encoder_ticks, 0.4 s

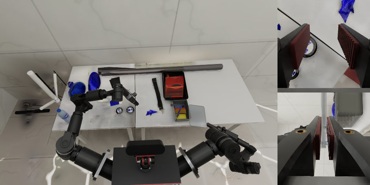R joints -128 75 138 -49 144 119 -31, 268 -564 97, 56 83 8, 4 7 -100, 7. L joints 4 69 -34 -94 -74 90 -37, 452 46 211, 20 -28 -94, -81 -58 0, 39. Camera -163 12 1289, 55 0 -83, -3 -100 -3
589,2906,3621,1489,3681,3405,1697,7,2093,2828,1666,982,1202,3070,1622,39

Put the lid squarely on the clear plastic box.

719,2868,3525,1410,3634,3292,1716,3,2097,2828,1668,980,1207,3065,1619,40
